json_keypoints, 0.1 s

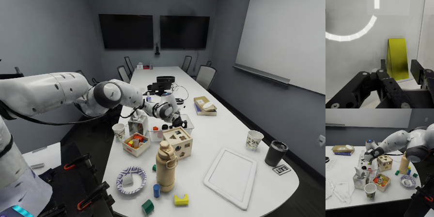R 816 4 26, 27 -21 -94, 74 -57 34, 43. Camera 158 -478 657, 61 64 -46, 72 -69 0
{"arm": {"points": [783.9, 29.4, 138.6, 792.4, 22.5, 14.9, 839.6, -13.9, 36.4]}}

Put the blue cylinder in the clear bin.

{"arm": {"points": [783.0, 28.4, 139.5, 791.7, 21.4, 16.0, 838.4, -14.7, 37.3]}}
